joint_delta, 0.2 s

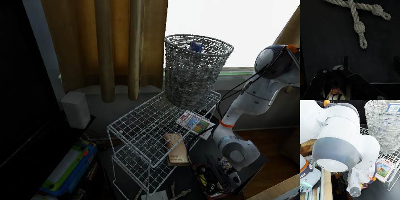R joints -27 74 10 -120 90 150 -21, 292 51 24, 6 66 -75, 100 -10 -1, 74. Camera 26 450 871, 73 -30 -61, -34 -94 5

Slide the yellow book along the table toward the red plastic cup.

R498514496513500490493501
